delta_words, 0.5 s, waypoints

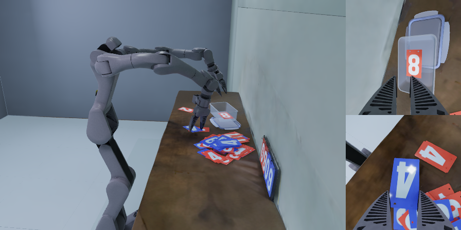R 146 742 1783, -20 95 23, 87 6 48, 74. L 378 632 2212, 42 90 10, -88 43 -21, 35. Camera 830, 0 34 94, 100 0 0

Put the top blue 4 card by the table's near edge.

R left 58 down 30 away 38 ccw 35 tipright 1 close 3 L right 0 tipaway 0 open 1
